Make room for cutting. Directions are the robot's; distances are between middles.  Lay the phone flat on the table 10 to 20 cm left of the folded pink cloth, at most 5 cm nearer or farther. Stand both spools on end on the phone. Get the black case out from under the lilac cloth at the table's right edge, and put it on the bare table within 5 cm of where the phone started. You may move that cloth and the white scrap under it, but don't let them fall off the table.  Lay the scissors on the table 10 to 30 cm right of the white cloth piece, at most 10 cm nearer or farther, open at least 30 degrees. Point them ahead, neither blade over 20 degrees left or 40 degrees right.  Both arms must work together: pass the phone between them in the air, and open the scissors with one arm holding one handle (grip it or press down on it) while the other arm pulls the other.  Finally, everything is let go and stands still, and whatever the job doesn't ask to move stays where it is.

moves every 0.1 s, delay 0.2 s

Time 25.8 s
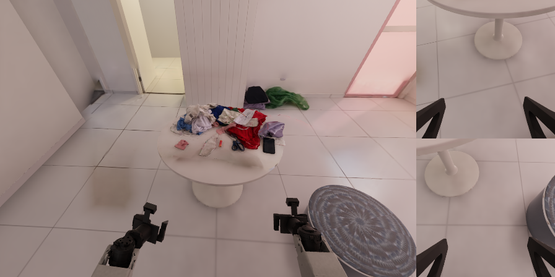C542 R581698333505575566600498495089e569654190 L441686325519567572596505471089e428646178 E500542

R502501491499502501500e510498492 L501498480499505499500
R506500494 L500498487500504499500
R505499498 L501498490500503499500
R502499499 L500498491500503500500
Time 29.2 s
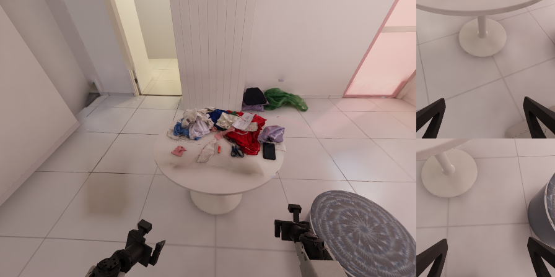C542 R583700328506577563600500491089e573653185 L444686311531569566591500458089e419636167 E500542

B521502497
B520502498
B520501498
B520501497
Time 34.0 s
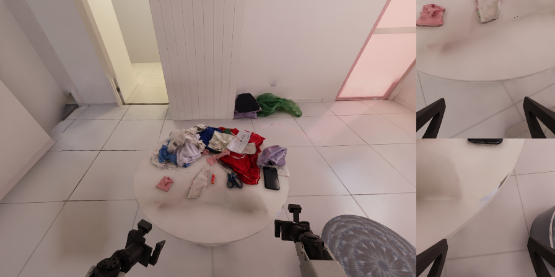C542 R584700327505577564600500492089e575653184 L445686309530569566591500459089e421637165 E500542

B520500497
B521500498
B521500498
B521500497
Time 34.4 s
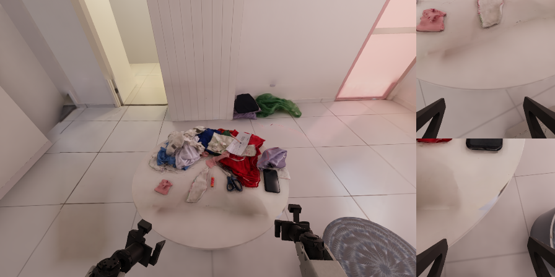C542 R583699327506577563600500491089e573653184 L444685310531569566591500458089e419636166 E500542

B520500497
B520500497
B520500497
B520500498
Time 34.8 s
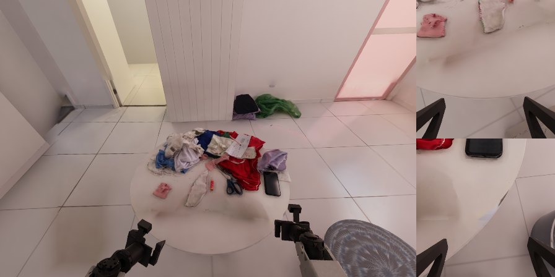C541 R585696330505577564600500491089e576649187 L446682312531569566591500458089e422633169 E500542

B520500498
B520500497
B520500497
B520500497
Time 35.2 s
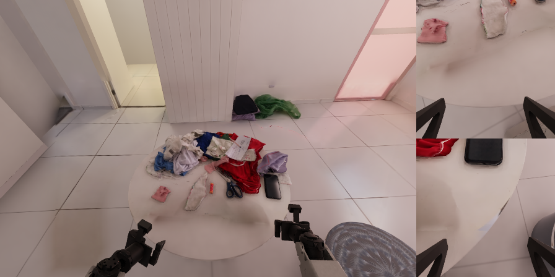C542 R579698329506577563600500491089e570651186 L440684311531569566591500458089e415635168 E500542

B520500497
B520500498
B520500498
B520500497
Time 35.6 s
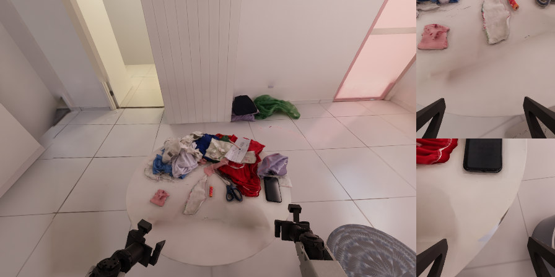C542 R583698329505577564600500493089e576652186 L445684310530569566591500459089e422635166 E500542

B521500497
B521500497
B521500498
B520500498
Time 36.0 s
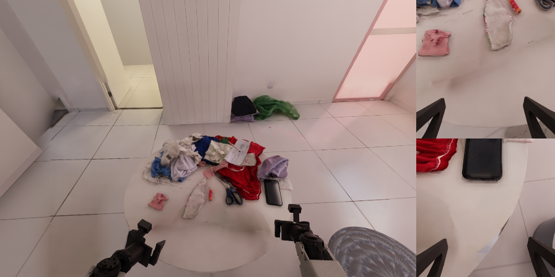C541 R586697329506577563600500491089e576650186 L447683312531569566591500458089e422634168 E500542

B520500497
B520500497
B520500497
B520500497
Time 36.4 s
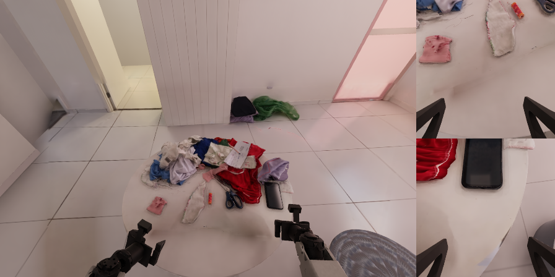C542 R584702327506577563600500491089e575655184 L446687310531569566591500458089e420638166 E500542

B520500497
B520500497
B520500498
B520500498
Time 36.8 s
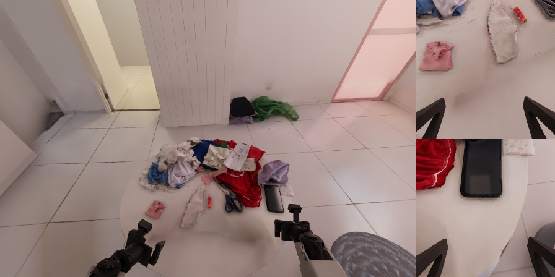C542 R584698328505577564600500492089e575651185 L445684310530569566591500458089e420635166 E500542

B520500498
B520500497
B521500497
B521500497
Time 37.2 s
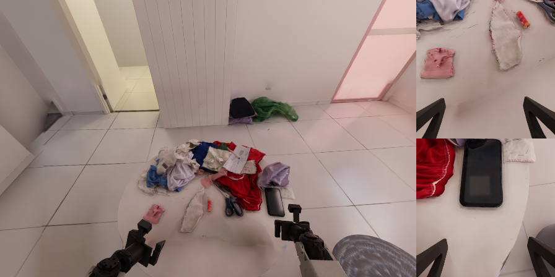C542 R581700325505577564600500492089e572653182 L442686307530569566591500458089e418637163 E500542

B521500497
B520500497
B520500498
B520500498
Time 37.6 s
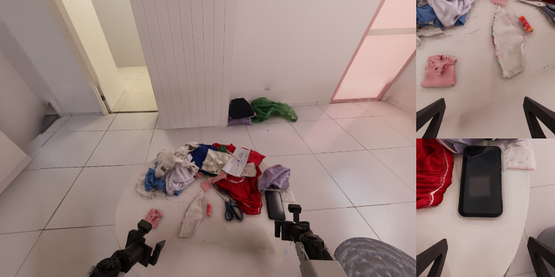C543 R581700323506577563600500491089e570653180 L442686307531569566591500458089e416637163 E500542

B520500497
B520500497
B520500497
B520500497
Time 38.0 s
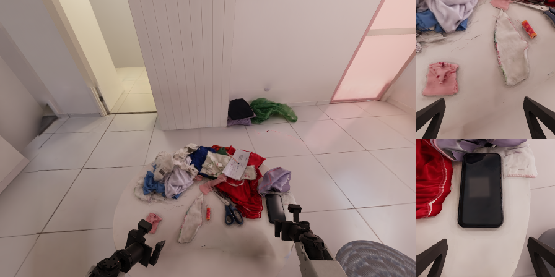C542 R581699326506577563600500491089e571652183 L443685309531569566591500458089e417636165 E500542

B520500498
B520500498
B521500498
B521500497
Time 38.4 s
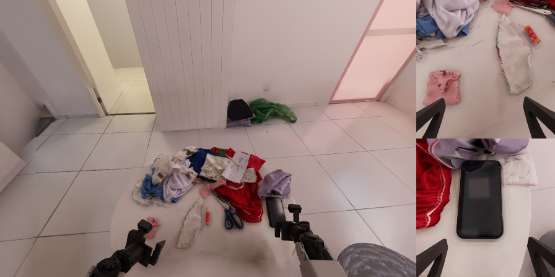C542 R583698326506577563600500490089e572651183 L444684310531569566591500457089e418635166 E500542

B521500497
B520500497
B520500497
B520500497
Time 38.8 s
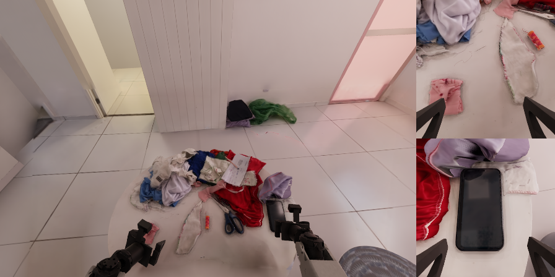C542 R581700323506577563600500491089e571653180 L442686307531569566591500458089e416637163 E500542

B520500497
B520500498
B515500498
B510500499
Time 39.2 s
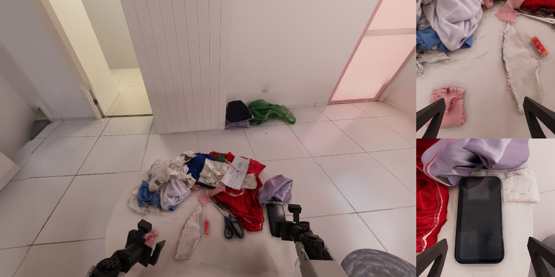C542 R588696328506577563600500491089e578649184 L449682311531569566591500458089e424633167 E500542

B506499500
hold
hold
hold
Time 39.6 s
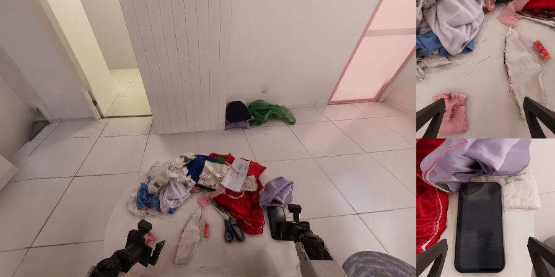C542 R583698327506577563600500491089e573651184 L444684310531569566591500458089e418634166 E500543

hold
E501599
E501599
E500559
E500509
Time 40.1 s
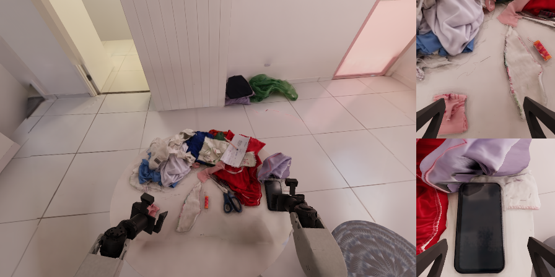C550 R580698326505577564600500492089e571651183 L442684308530569566591500459089e417634164 E500550

hold
hold
R499503499 L504498503500505500500
R498506498 L509496505500509500500
R497510498 L513493510500513501500
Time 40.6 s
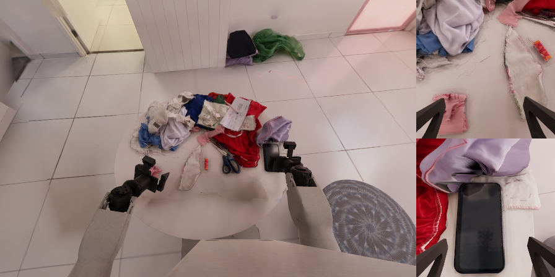C562 R584689325505577564600500493089e576642182 L445675306530569566591500459089e422625161 E500562

R497514496 L517491512499516501500
R496516495499501500500 L519491513499518501500
R494516495 L513490514500517502500
R495511497e503499499 L507493511501511502500
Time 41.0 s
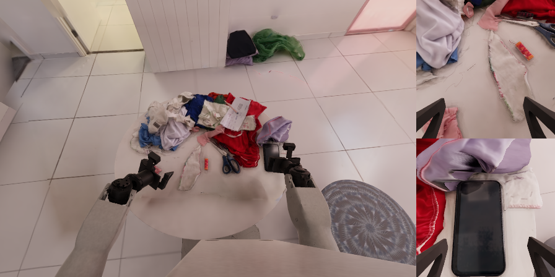C562 R584692325505577564600500492089e576642182 L452672308543569558582498442089e412624169 E500562

R496509497e506499499 L506495509501509502500
R498507498500501500500 L509497506500509501500
R500507498 L511498504499509500500
R498507498 L505495507500507501500
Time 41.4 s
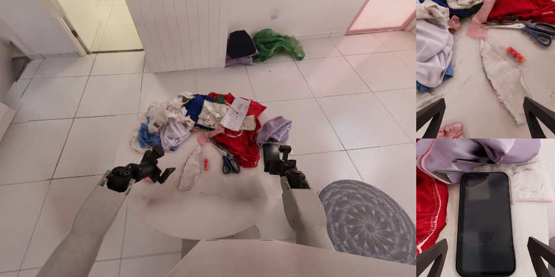C562 R581695324505577564600501492089e576642181 L455668312550569552572500431089e404622178 E500562

R498505498e505500499 L502497506501505501500
R499504498e507499499 L502497506501504501500
R499505498 L506499503500505501500
R500506498 L508499502499506501500
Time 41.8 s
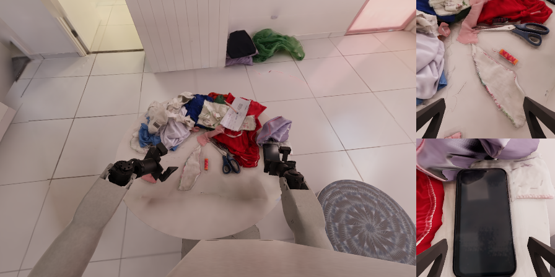C562 R581698324506577564599500490089e576642181 L459667314555570546564500423089e400621184 E500562

R498506498 L504498505500505501500
R498503498 L501497505
R499502499
hold
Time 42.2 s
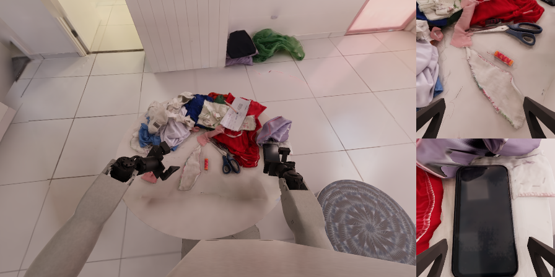C562 R581699323506577564600500490089e577641181 L461667315558570542559500419089e398621188 E500562

L501502499
L501502499
hold
hold
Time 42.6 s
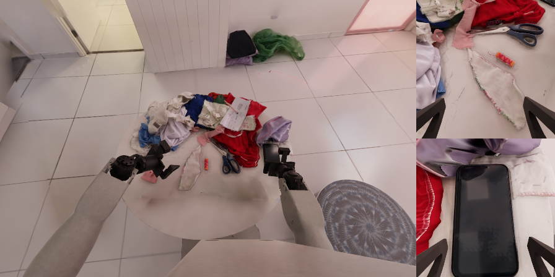C562 R581699323506577564600500490089e577641181 L461666315558570542559500419089e398621189 E500562

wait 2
R499504499
R498508498
R498509497
R498507497
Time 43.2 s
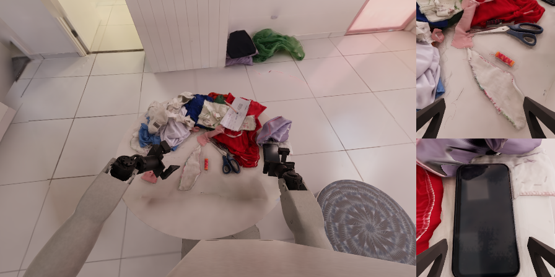C562 R581700323506577564600500490089e577641181 L461667315558570542559500419089e398621189 E500562

R499506499
R499507500
R500507500
R499506501e506500502
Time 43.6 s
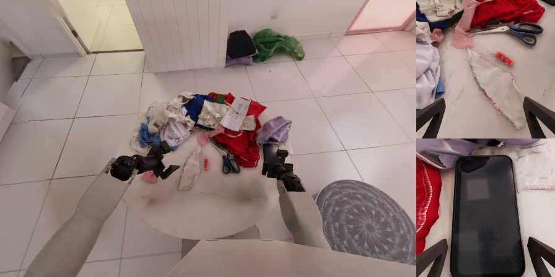C562 R581703322506577564600500490089e577641181 L461667315558570542559500419089e398621189 E500562

R499503501500500500460e506500502
R500503499499499500460
R502503498498500500460
R502503499499500500460
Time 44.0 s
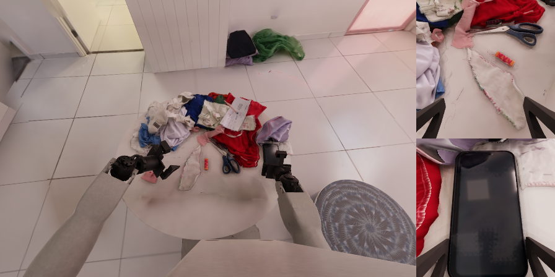C562 R580705322506576564600500490083e578641181 L461667315558570542559500419089e398621189 E500562

R502503498499500500460
R502503498
R501503499
R501502499
R501503499
R501503498
R501503498
R501503498
R501503499
R500494495 L506500500500504500500
R499485491 L512501501500508500500
R498473487 L514501503500510500500
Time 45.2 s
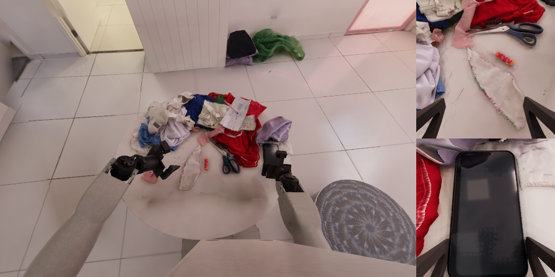C562 R580705322506577564600500490083e578641180 L462667315558570541558500418089e398621189 E500562

R497463486 L510498508501509500500
R499466491503501500490 L506497507501506501500
R496466492503498500490 L506498506501506501500
R491464490503495501490e516493484 L509500504501507500500
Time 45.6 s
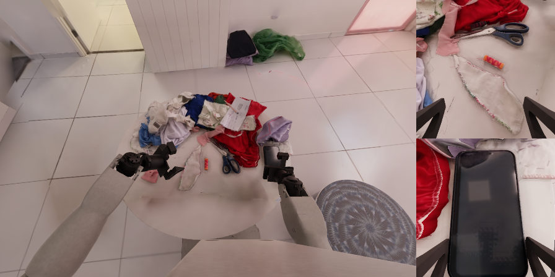C562 R579699316505579561600500491083e578640175 L467668314563570533548498412089e397620194 E500562

R490459491503494500490e522492484 L510501502500507500500
R484470497503488499490 L510499505501508500500
R476481502502483500490 L513499506501510500500
R472487507502480501490 L514500507501510501500
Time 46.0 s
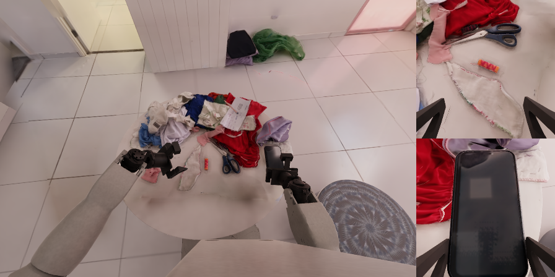C562 R577687310502579562600500497083e585637169 L472669315566570526538498407089e396621200 E500562

R476486510503480499490 L514499507501510501500
R476485512504480499490e552494524 L514498507501510500500
R477486512504480499490e552492528 L515499507501510500500
R474486511503480500490 L515499507501510500500
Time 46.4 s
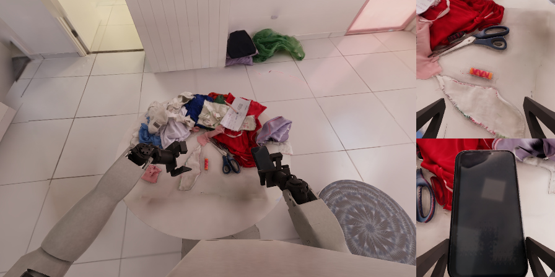C562 R565685310485579559597501523083e600635173 L478670315569570516523499403089e396621208 E500562

R474486512503480500490 L516498507501511500500
R474486513503480501490 L516498507501510499500
R473486512504480501490e538490541 L515498508501509499500
R475486513504480500490e535489543 L509498506501505500500
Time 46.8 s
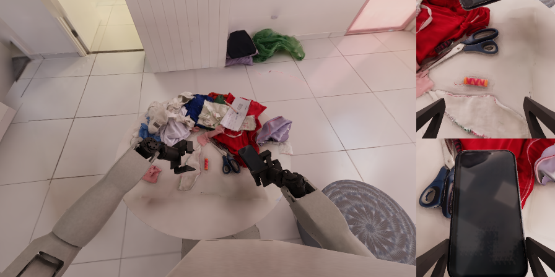C562 R554684311469579552587502549083e616632184 L484671316571571505508499400089e398622216 E500562

R475485513504480500490 L504498504
R474485513503480501490 L501498503
R473484514504480501490
R473484515504480501490
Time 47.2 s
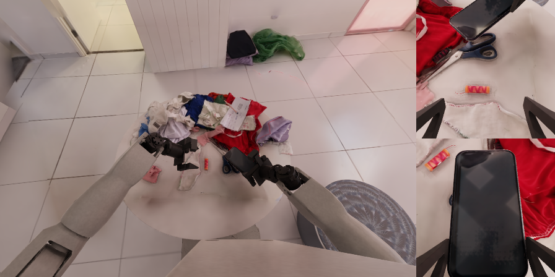C562 R543683311455579541570503572083e628629199 L487671317571571500501499400089e400623221 E500562

R472485514503480501490
R472484514503481501490
R470484514504480502490
R469484513504480502490e500492546
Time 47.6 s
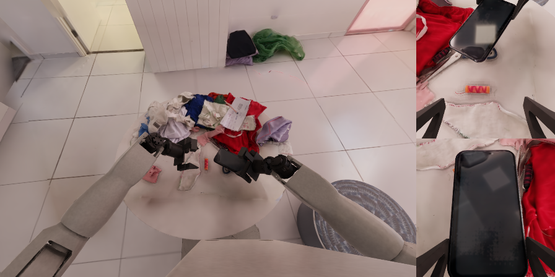C562 R533682313445579527548503588083e632626215 L487671317571571501501499400089e400623221 E500562

R472485512503482502490
R481485512503487502490
R483487510503489502490
R482488509503490501490
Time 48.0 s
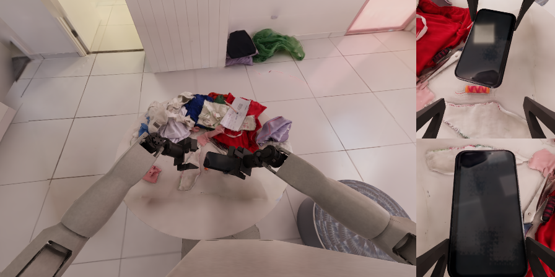C562 R523680314439578512524503597083e632624230 L487671317571571501501499400089e400623221 E500562

R480489504501489502490
R480487503501491503490
R486489504502494502490
R488491504502495502490
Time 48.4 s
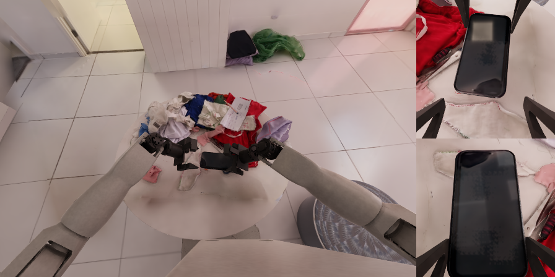C562 R519679316438579506512502599083e630623238 L487671317571571501501499400089e400623221 E500562

R487491503502494502490
R486491502501493502490
R485489502501493502490
R487490502502494502490
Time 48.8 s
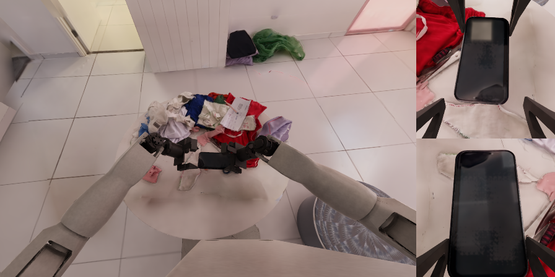C562 R517679317438579502506502600083e628623241 L487671317571571501501499400089e400623221 E500562

R490491502502497503490
R493492500501498503490
R495493499
R495493499
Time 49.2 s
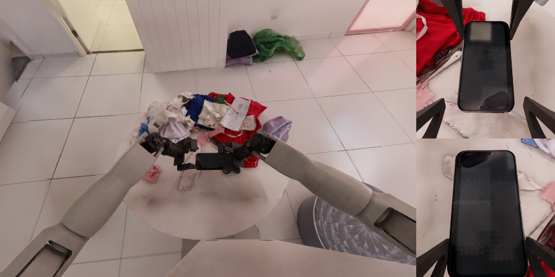C562 R514678317438578499501501600083e627623244 L487671317571571501501499400089e400623221 E500562

R495493499
R496494500
R497495500
R498497500
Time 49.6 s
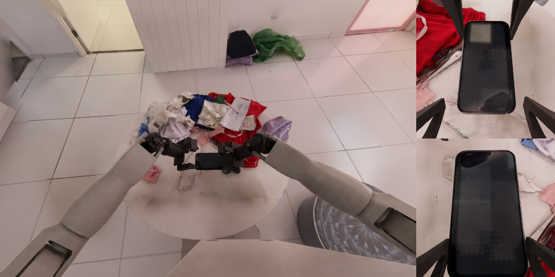C562 R513678317437578499500501600083e627623244 L487671317571571501501499400089e400623221 E500562

R498498500
hold
hold
hold
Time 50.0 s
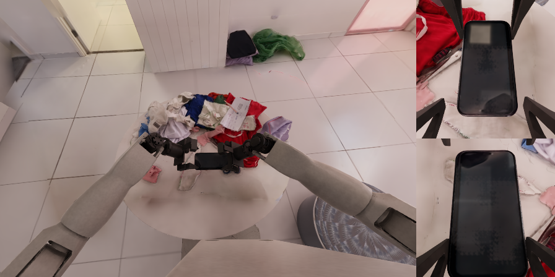C562 R513677317436577499499501600083e627623244 L487671317571571501501499400089e400623221 E500562

hold
L504504499500501500500
L507508498500502500500
L508507498
L508507498
L506506500
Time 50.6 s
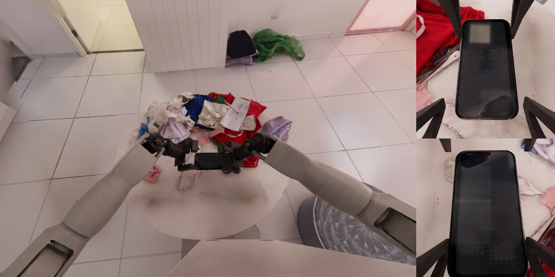C562 R513677317436577499499501600083e627623244 L488672317571571500500499400089e400624221 E500562

L506506500501501499500
L504504500
L504504500
L504505500
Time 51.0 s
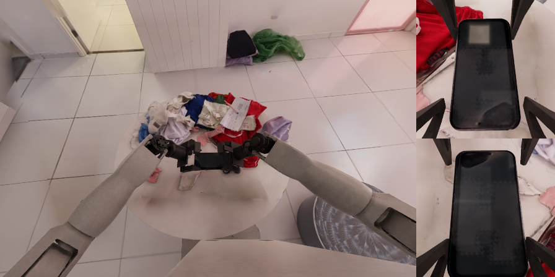C562 R513677317436577499499501600083e627623244 L490675317571570500499500400089e402625221 E500562

L505506499
L504504499
L502501500
L501500500500500500482
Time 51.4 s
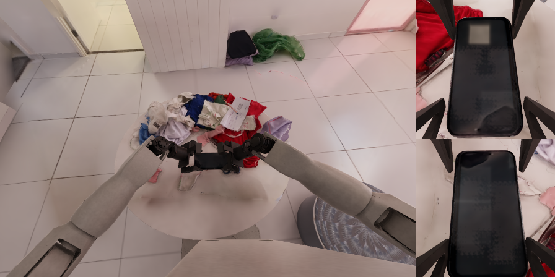C562 R513677317436577499499501600083e627623244 L491677317571570500499500400089e403625221 E500562

L501500500500500500482
L501500501500500500489
L501500500500500500489
L501500500500500500489
